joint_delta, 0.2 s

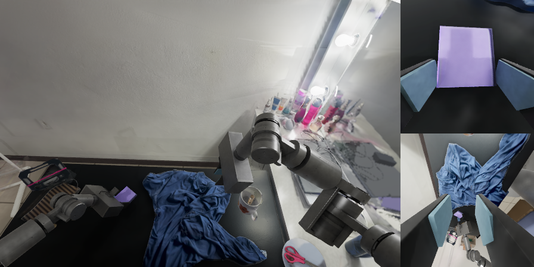R joints 149 -101 32 84 48 -102 -20, 407 -76 274, 12 26 -96, -99 -6 -14, 30. L joints -94 -75 123 -78 -21 44 11, 462 345 -6, 41 -30 -86, -60 -80 0, 72. Torso joints 145. Base. Camera 78 -1 821, 69 -2 -72, -1 -100 1

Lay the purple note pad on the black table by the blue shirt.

R500500500500500500500501 L500500500500500500500464 B500500500
